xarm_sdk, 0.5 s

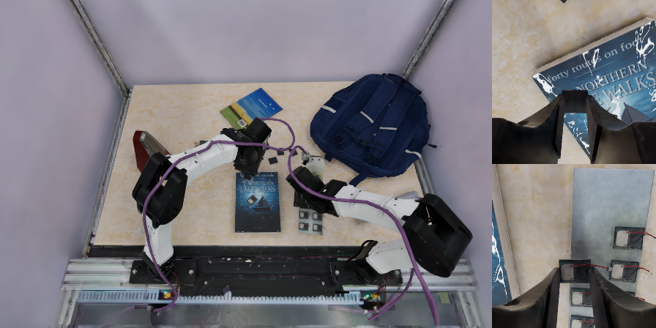R 229 -135 43, 57 2 -82, -5 -100 -6, 28. L 315 43 71, 31 -14 -94, -41 -91 0, 22. Camera -156 21 970, 49 3 -87, 1 -100 -3
right.set_servo_cartesian([228.8, -134.6, 43.5, -175.7, -34.5, -5.4])
right.set_gripper_position(268)
left.set_servo_cartesian([314.5, 43.5, 71.4, 179.8, -20.1, -24.1])
left.set_gripper_position(205)

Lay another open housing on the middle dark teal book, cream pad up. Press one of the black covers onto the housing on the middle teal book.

right.set_servo_cartesian([227.7, -136.6, 42.5, -175.5, -34.7, -5.5])
right.set_gripper_position(163)
left.set_servo_cartesian([237.9, 26.4, 55.0, 179.8, -17.3, -44.8])
left.set_gripper_position(104)
